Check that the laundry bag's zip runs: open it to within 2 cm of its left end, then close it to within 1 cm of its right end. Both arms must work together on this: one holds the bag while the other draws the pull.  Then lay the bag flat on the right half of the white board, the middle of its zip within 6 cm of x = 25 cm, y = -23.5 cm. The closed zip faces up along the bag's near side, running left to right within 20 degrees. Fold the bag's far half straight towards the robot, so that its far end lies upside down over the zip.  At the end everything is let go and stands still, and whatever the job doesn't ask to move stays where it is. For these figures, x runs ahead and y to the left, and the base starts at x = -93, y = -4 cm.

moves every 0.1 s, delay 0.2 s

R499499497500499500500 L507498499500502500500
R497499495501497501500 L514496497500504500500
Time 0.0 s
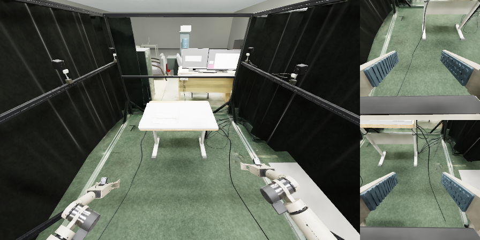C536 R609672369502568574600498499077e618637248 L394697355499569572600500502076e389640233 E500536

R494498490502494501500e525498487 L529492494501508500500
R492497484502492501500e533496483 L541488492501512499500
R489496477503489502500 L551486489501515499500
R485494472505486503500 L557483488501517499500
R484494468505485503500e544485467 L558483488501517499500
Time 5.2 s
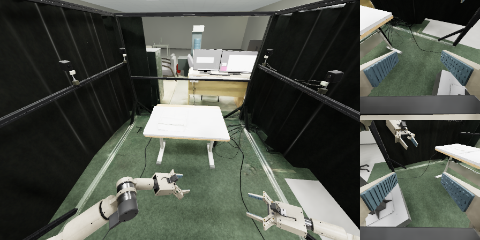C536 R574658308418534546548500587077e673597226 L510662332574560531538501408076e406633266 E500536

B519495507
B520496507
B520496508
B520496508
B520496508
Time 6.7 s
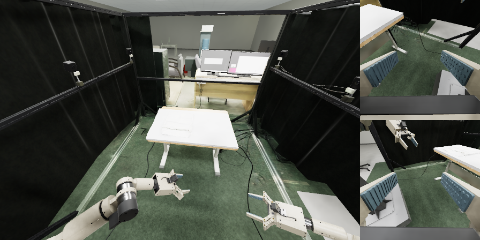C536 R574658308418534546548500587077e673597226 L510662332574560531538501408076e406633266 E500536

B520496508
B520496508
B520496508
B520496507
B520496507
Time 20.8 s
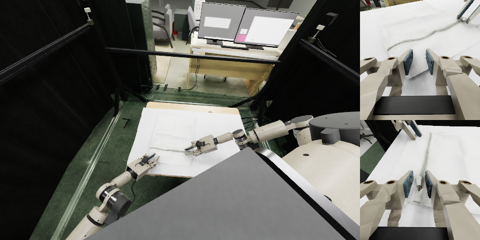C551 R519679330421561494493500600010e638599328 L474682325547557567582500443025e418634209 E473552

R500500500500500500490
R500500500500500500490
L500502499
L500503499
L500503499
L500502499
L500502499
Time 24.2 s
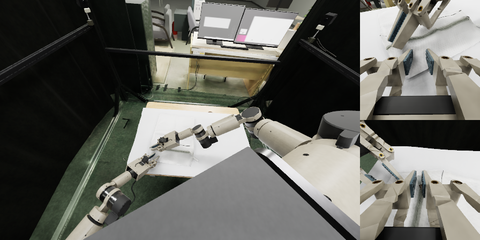C551 R462679336422562494492500600010e586602340 L474682325547557568582500443025e418634209 E473552

R491499500 L500501499
R497500500 L500499499
hold
hold
hold
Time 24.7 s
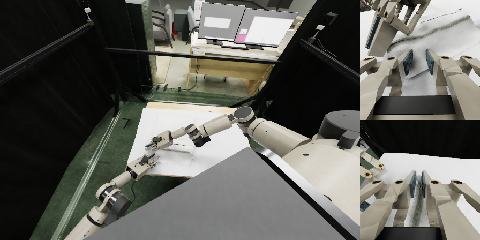C551 R457678336421562494492500600010e579601339 L473682325547557567582501443025e417634209 E473552

hold
L501502499
L501504500
R507500499 L500504499
R513500498 L500502499
R500500500 L500500500 B500500500
R500500500 L500500500
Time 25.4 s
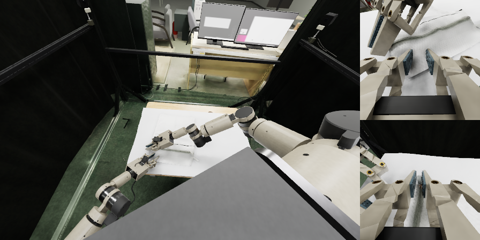C551 R460678335421562494492500600011e580601339 L474682325547557568582500443025e417634209 E473552

R504501500 L501502500
R502501500
hold
hold
L500502499
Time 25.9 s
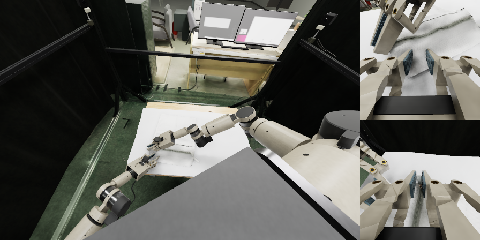C551 R460678336421562494492500600011e581601339 L474682325547557568582500443025e417633210 E473552

L500502499
L500503500
L500503500
L499502499
L499502499
L500502499
L500502499
L499502499
L499502499
L500502499
L500502499
L500502499
L499502499
L499502499
L500502499
L500502499
R506501499 L500502499
R512501498 L500502499
R524501497 L499502499
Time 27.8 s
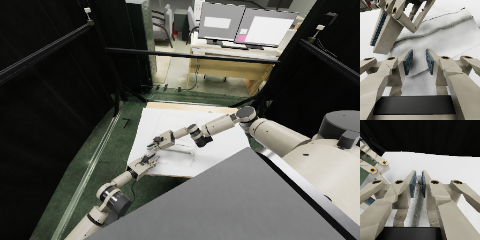C551 R461678336421562494492500600011e584602339 L474682325547557568582500443025e417633210 E473552

R535501496 L499502499
R540501497 L500502499
R542501497 L500502499
R543502497 L500502499
R543502498 L500502499
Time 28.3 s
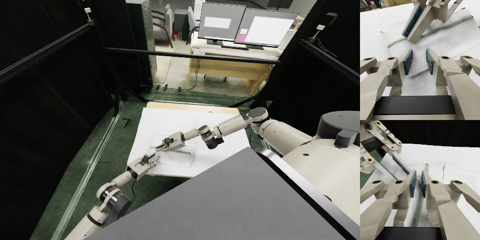C551 R478678333421561493492501600011e601603339 L474682325547557568582500443025e417633210 E473552

R543502498 L499502499
R543502497 L499502499
R543502497 L500502499
R543502498 L500502499
R538502498 L500502499
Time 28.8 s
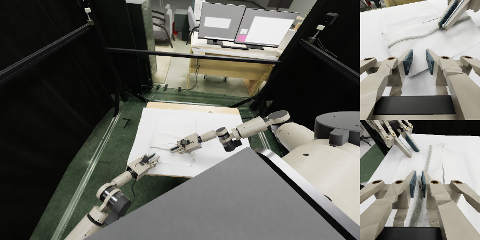C551 R501678331421561493492501600011e622602335 L474682325547557568582500443025e417633210 E473552

R534502498 L500502499
R525502498 L500502499
R518502499 L500502499
R514502499 L500502499
R513502499 L500502499
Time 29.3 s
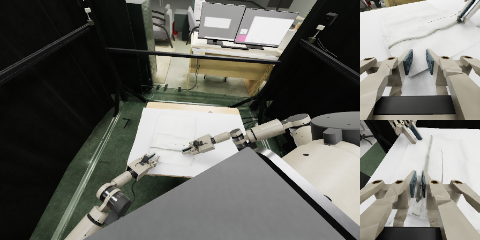C551 R516678330421561494493501600010e636599329 L474682325547557568582500443025e417633210 E473552

R508502499 L499499499
R503502500 L499497499
hold
hold
hold
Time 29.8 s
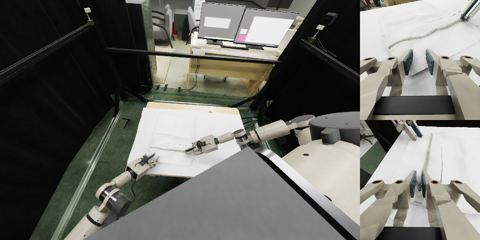C551 R519678330421561494493501600010e639598327 L474682325547557567582500443025e417634209 E473552

hold
R507500499 L501494500501500500540
R514498498 L501488500501500500540
R529498497501501500490 L495475500499501500540
R542498495501503500490 L489464500498503501522
R551500493499504499490 L473461500497509503509
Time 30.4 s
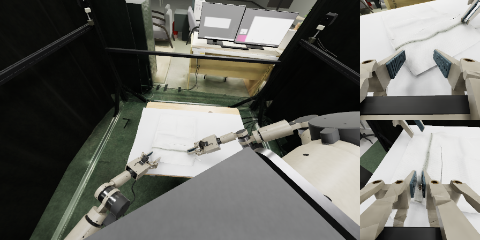C551 R526677329421561495493499600010e645596323 L473676325547558567582500442067e413632212 E473552

R555501492499504499490 L459462499496513504500
R556501493500504500490 L458466501497512505500e453479530
R557502492499505500490 L463471502497511505500e465478526
R557502492499505499490 L476480502498507503500
R556502491499504499490 L484487502499504502500
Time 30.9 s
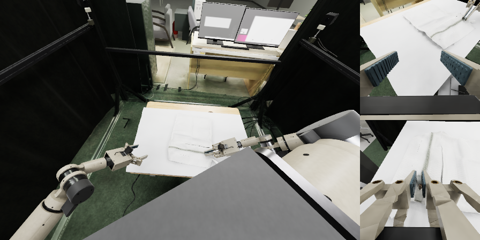C551 R555677326421561501500499600010e662586305 L456658323555566551568500427075e394626222 E473552

R555501491499504499490 L493495500
R555501492500504499490e513480472 L498498501
R555502492500504500490e511484472
R557502492499505500490
R553501492499504499490
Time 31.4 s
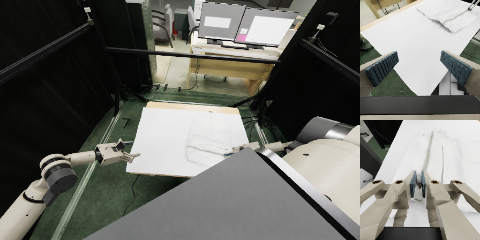C551 R585677322421561507507499600010e671574292 L452655324556567549566500425075e388622227 E473552

R549502492499504499490 Le505503498
R537502494 Le506503498
R526503495
R518503496e500506486
R514503496e500508484
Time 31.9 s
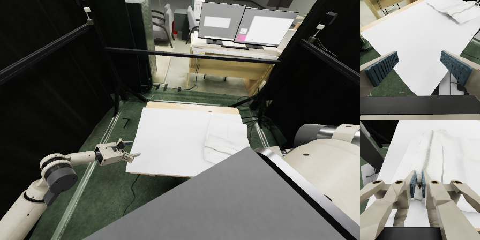C551 R607678319422562510512500599010e673570283 L452654324556567549566500424075e389622227 E473552

R508502498
R502500500
hold
hold
hold
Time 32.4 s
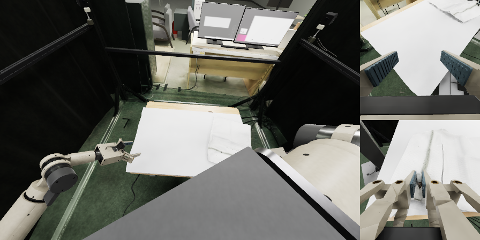C551 R611678318422562510512499599010e673572280 L452654324556567549566500424075e390622227 E473552

R500499500500501500540
R500497500500501500540
R502492499500500500540
R504487498500500500540e502493488
R510479504499502501525e503489487
R515473512498505502514
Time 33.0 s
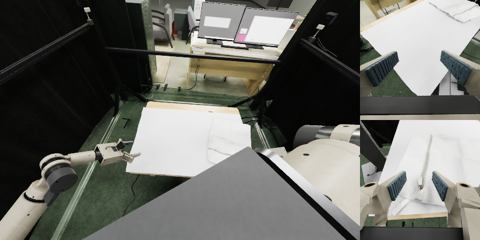C551 R611675317422562510512500599061e673570279 L452654324556567549566500424075e390622227 E473552

R517483525491515505500
R517495538485526509500
R517500546485528511500e496525497
R518501549485528511500e495526499
R518502551485529511500
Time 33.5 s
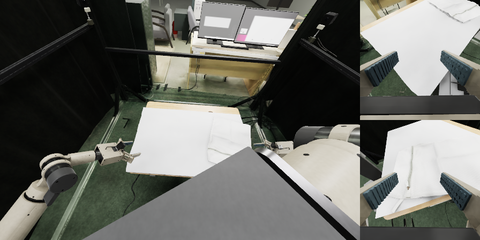C551 R620668334421555526544522587075e673570278 L452654324556567549566500424075e390622227 E473552

R518502549485528511500
R518502549485528511500
R518502550485528511500
R518502549485528511500
R518502549485528511500
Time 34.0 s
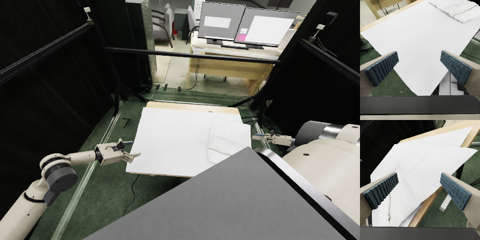C551 R630669361431551552572555541075e671579280 L452654324556567549566500424075e390622227 E473552

R517502548485528511500
R516502547485528511500
R513507537488521508500
R509512527492514506500
R504514514497507503500
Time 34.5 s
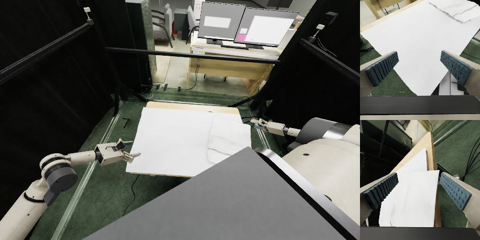C551 R640672386452556567567573486075e670582285 L452654324556567549566500424075e390622227 E473552

R500514503
R500509500
R500503500
hold
hold
